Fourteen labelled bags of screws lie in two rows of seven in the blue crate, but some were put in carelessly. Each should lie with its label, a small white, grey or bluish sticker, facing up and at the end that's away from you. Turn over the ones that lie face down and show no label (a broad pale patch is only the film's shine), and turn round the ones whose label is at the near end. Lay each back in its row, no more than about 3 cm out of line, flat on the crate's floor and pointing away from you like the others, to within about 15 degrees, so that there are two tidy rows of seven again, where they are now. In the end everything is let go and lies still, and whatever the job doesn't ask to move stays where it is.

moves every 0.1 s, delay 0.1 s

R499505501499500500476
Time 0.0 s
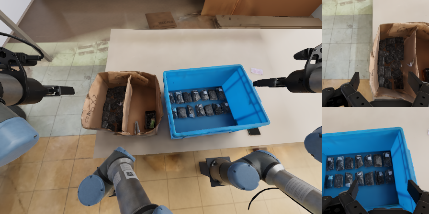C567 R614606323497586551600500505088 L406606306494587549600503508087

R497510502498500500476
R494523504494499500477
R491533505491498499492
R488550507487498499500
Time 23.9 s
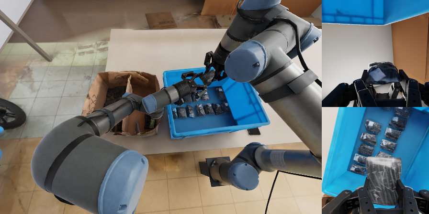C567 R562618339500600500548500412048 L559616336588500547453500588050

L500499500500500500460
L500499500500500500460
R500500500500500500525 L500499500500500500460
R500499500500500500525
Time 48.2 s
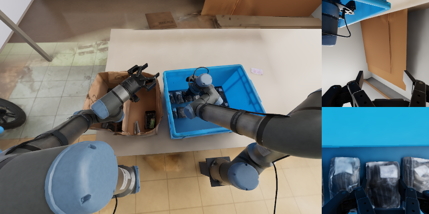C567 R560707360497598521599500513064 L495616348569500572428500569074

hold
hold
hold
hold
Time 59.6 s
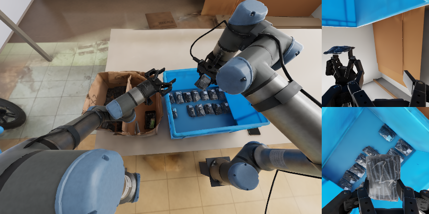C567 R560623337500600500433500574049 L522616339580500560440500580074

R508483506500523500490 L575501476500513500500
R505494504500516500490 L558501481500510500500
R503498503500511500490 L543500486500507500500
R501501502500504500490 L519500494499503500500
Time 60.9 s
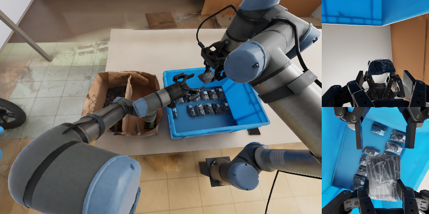C567 R562618339500600500452500588049 L552616333588500548452500588074

L519500508
L509501504500500500460
L503501501500501500460
L499501500500500500460
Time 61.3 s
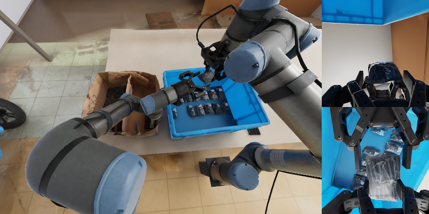C567 R562618339500600500452500588049 L557615335588500548452500588059

L499501500500500500460
L500501500500500500460
L500501500500500500460
L501501500500500500460
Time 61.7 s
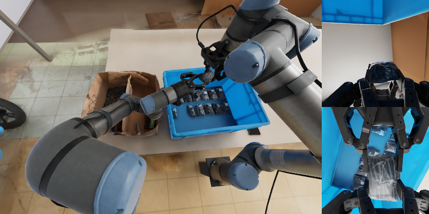C567 R562618339500600500452500588049 L557615335588500548452500588048

R500499499500500500523
R500499499500500500523
R500493499500500500523
R500487500500500500517
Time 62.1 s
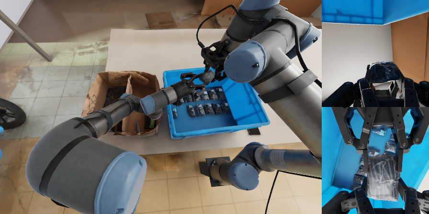C567 R562618339500600500452500588069 L557616335588500548452500588048

R500475500
R500469500
R500471500 L500500500509500505490
R500480500 L500500500517500510490
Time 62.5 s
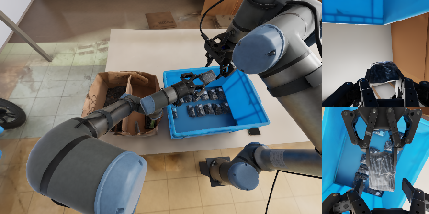C567 R562608339500600500453500588072 L557616335588500548452498588048

R500491500 L500500500534500519490
R500497500 L499500500544500524490
L499498500554500530490
L499499500556500531490
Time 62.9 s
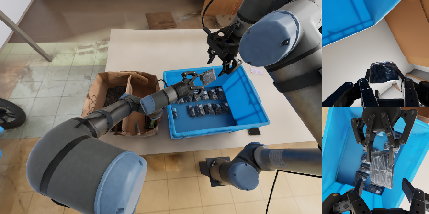C567 R562605339500600500453500588072 L557616335588500548461443572048

L499499500559500532490
L499498500559500532490
L499499501559500532490
L499500501558500532490
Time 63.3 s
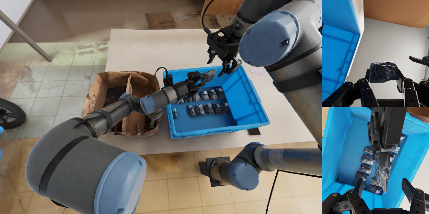C567 R562605339500600500453500588072 L557616335588501548496401509048

L499498500559500532490
L499499500559500532490
L499498500559500532490
L500498500559500532490
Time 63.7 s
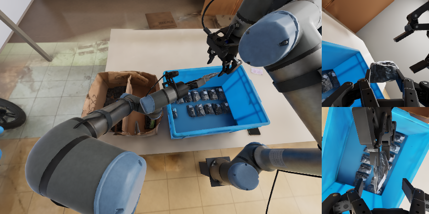C567 R562605339500600500452500588072 L557617335588501548533427440048

L499497500554500529490
L500498500549500526490
L500498499534500518490
L500498500523500512490
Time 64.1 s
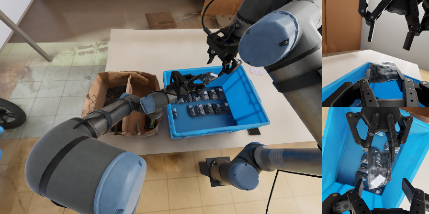C567 R562605339500600500452500588072 L557616335588500548547490413048

L499499500509500505490
L499499500504500502490
hold
hold
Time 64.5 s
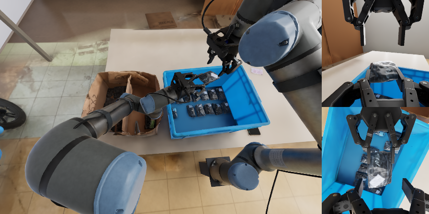C567 R562605339500600500452500588072 L557616335588500548548500412048

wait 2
R498503499
R496506498
R494515497
R495521496
R497526497
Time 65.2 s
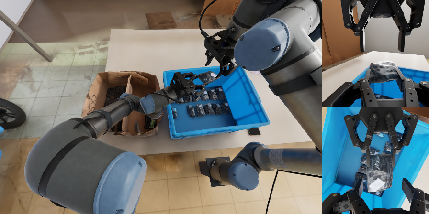C567 R560611338500600500452500588072 L557616335588500548548500412048

R499526498
R500519500
R500512500
R500503500500500501460
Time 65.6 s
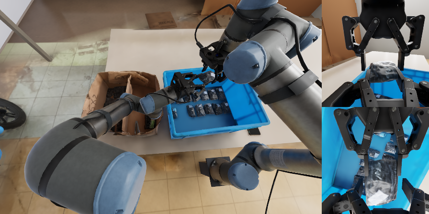C567 R560618338500600500452500588072 L557616335588500548548500412048

R500500499500500500460
R500498499500500500460
R500498499500500500460
R500499500500500501460
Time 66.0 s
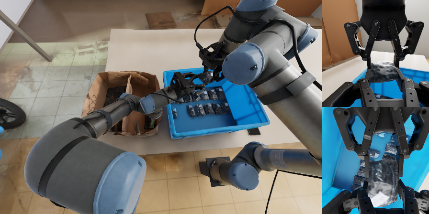C567 R560619338500600500452501588050 L557616335588500548548499412048

R500499500500500501460
R500499500501500500460
hold
hold
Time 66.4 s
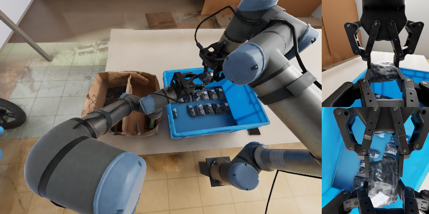C567 R560618338500600500452500588050 L557616335588500548548500412048

hold
hold
L500500499500500500527
L500501499500500500527
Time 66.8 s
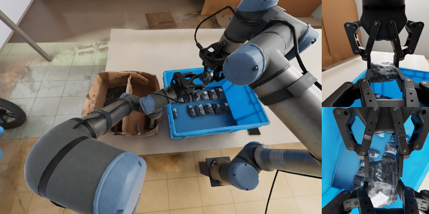C567 R560618338500600500452500588050 L557615335588500548548500412048

L493501496500500500527
L487500493500500500521
R501502500 L472499486500500500509
R501503500 L463499481
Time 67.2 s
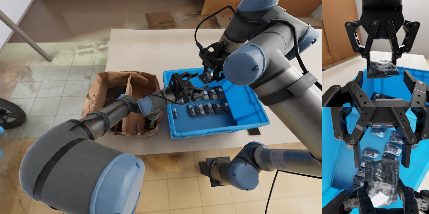C567 R560618338500600500452500588050 L553616332588500547547499412075

R499514499 L452500480500499500500
R497524497 L449500482500498500500
R493543493500485500490 L439499493500494500500
R490553491500470500490 L433499504500492500500
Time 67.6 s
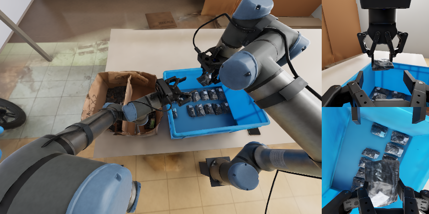C567 R559626337500600500450500586050 L534616326587500549549499413074

R487568488500449500490 L434499521500489500500
R485574486500440500490 L440500530500488500500
R484579484500433500490 L446500537500487500500
R484578485500434500490 L447500538500487500500
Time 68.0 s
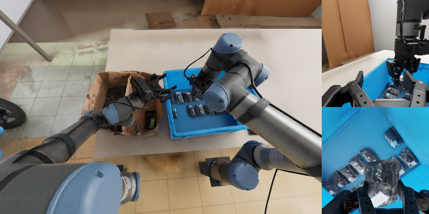C567 R554653332500600500405500532050 L512616335579500562562499421074

R485579485499452500490 L453500536500488500500
R485579485499471499490 L457500533500489500500
R486577487500490500490 L471500522500493500500
R488576489500496500490 L482500514500496500500
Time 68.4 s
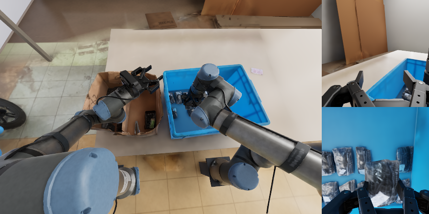C567 R549681327500600500401500486050 L496615346570500571571500430074

R493565493 L493501506
R496555495 L496501504
R498538498 L498501502
R499528499
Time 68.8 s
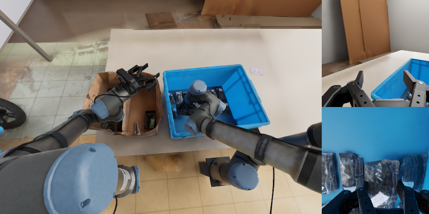C567 R547702325500600500401500486050 L495616348569500572572499431074

R500517500
R500513499
R500508499500499500514
R500506499500499500514
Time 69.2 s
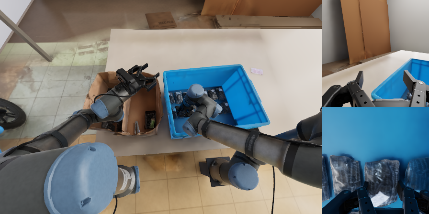C567 R547707325500600500401500486050 L495616348569500572572499431074

R500503500500500500514
R500502500500500499509
hold
hold
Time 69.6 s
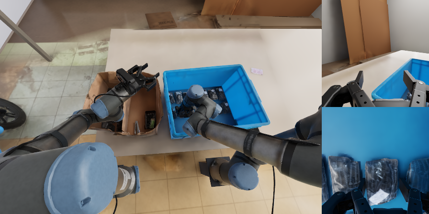C567 R547708325500600500401500486063 L495616348569500572572499431074

hold
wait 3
R500494499
R500487499
R500469500
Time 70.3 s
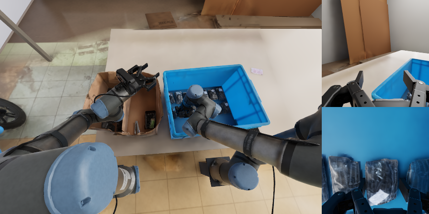C567 R547706325501600500401500486063 L495616348569500572572499431074

R499455501
R499438506
R498431511
R498426520
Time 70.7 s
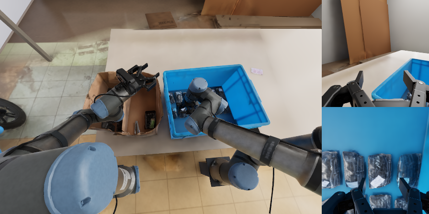C567 R547686327501600500401501485063 L495616348569500572572499431074

R497426526
R497426530
R497426530
R497434528
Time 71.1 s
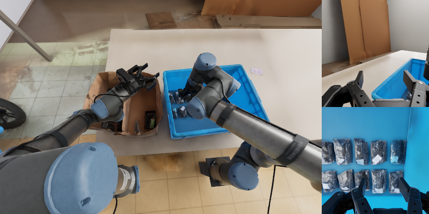C567 R545659337500600500401500485063 L495616348569500572572499431074

R497443527
R498461520
R499474514
R500490506
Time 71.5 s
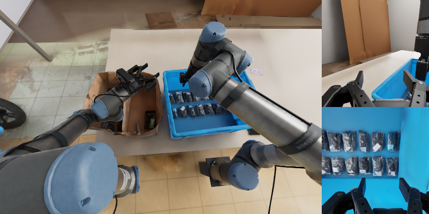C567 R544642345500600500401500485063 L495616348569500572572499431074

R501496503
hold
hold
hold
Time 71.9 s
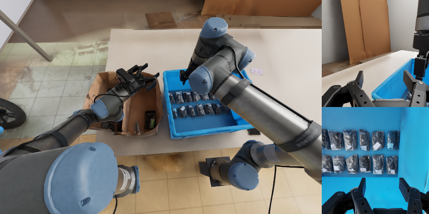C567 R544641345500600500401500485063 L495616348569500572572499431074

hold
hold
hold
hold
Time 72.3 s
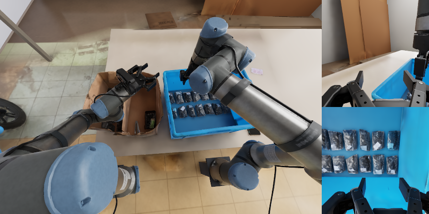C567 R544641346500600500401500486063 L495616348569500572572499431074

hold
hold
hold
hold
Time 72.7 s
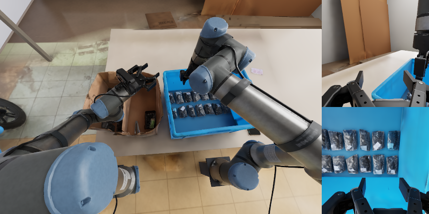C567 R544641346500600500401500486063 L495616348569500572572499431074

hold
hold
hold
hold
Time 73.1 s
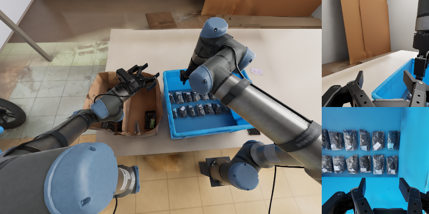C567 R544642346500600500401500486063 L495616348569500572572499431074

done
